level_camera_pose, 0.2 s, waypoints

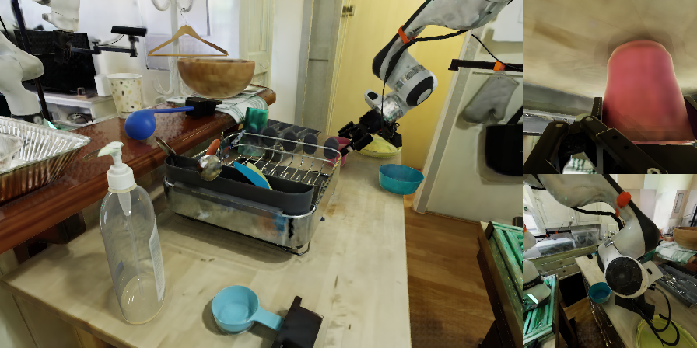R 260 342 897, -74 66 -10, 13 0 -99, 71. Camera 396, 2 44 90, 100 -4 0
R565586474426566490513500401071

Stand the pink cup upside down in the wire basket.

R565585474425566490513500401030
